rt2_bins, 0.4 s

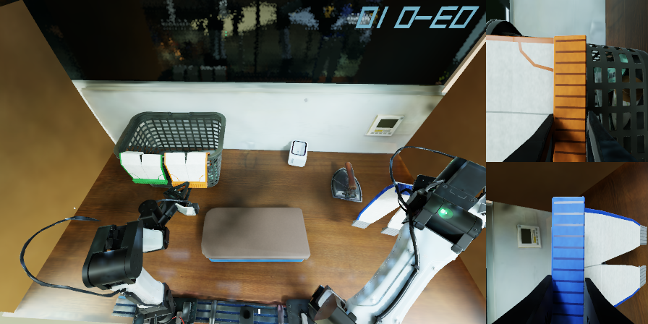R 219 -479 396, 54 -59 -60, -63 18 -75, 27. L 397 220 168, 89 -45 -4, -5 1 -100, 26. Camera -63 -19 862, 65 2 -76, 1 -100 -2

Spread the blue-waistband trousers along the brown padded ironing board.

0 132 137 128 128 128 136 255 128 128 127 128 128 128 115
